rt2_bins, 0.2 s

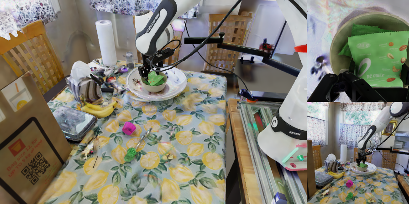R 502 -410 81, -10 -9 -99, 70 70 -13, 69. Camera 369 456 664, 11 -75 -66, -99 -14 0

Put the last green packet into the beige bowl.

0 128 128 128 128 128 128 169
